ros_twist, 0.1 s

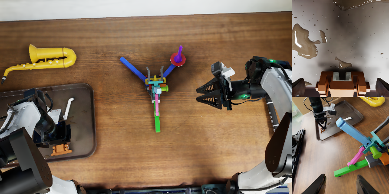R 295 -145 197, 6 94 -34, 91 -19 -37, 34. L 195 339 32, -23 -2 -97, 15 -99 -2, 76. Camera 27 35 890, 36 -1 -93, -4 -100 0

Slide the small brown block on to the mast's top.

right_twist: {linear: {x: 0.000, y: 0.000, z: 0.000}, angular: {x: 0.00, y: 0.00, z: 0.00}}
right_gripper: {position: 0.034}
left_twist: {linear: {x: 0.000, y: 0.000, z: 0.000}, angular: {x: -0.02, y: 0.00, z: 0.00}}
left_gripper: {position: 0.075}
